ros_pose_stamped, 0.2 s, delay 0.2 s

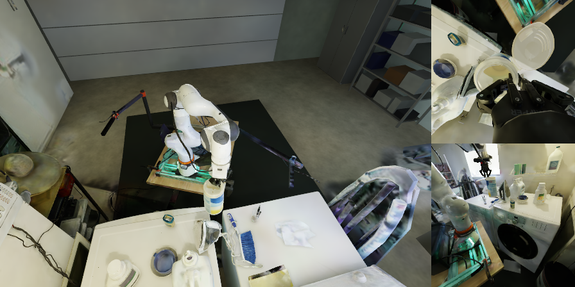R 344 334 295, -2 0 -100, -78 63 2, 18. Camera 948 446 1206, -69 -16 -71, -22 97 0
pose: {position: {x: 0.3436, y: 0.3336, z: 0.2945}, orientation: {x: 0.433, y: -0.901, z: -0.007, w: 0.008}}
gripper: {position: 0.0182}

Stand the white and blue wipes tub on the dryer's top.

pose: {position: {x: 0.3580, y: 0.4722, z: 0.2797}, orientation: {x: 0.603, y: -0.798, z: 0.000, w: 0.000}}
gripper: {position: 0.0000}
